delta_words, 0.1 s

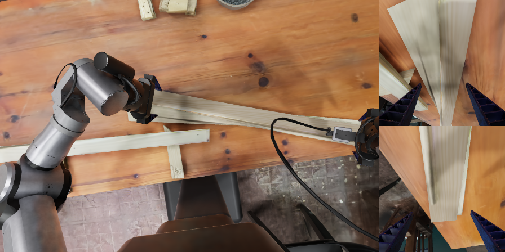R 530 709 -53, 22 98 -3, 15 0 99, 102. L -125 713 59, 24 97 -4, 17 0 99, 82. Camera 791, -3 100 -3, 100 3 0

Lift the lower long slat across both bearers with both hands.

R right 19 down 10 near 1 tipaway 0 open 1 L right 17 down 8 away 6 tipaway 0 open 1
